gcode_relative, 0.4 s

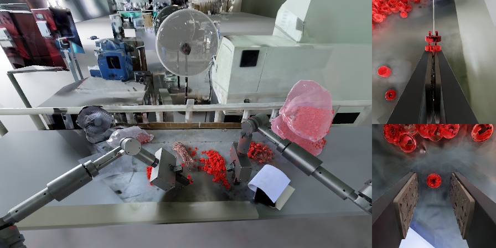R 599 -230 16, -1 -1 -100, 100 1 -1, 29. L 548 0 65, 0 -71 -71, -100 0 0, 0. Base. Camera 80 3 694, 82 0 -58, 0 -100 0

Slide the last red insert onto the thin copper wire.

T1 G91 G1 X0.9 Y1.6 Z-3.5 A-0.1 B-0.2 C0.3 S29.3
T2 G91 G1 X0.0 Y0.0 Z0.0 A0.0 B0.0 C0.0 S0.0
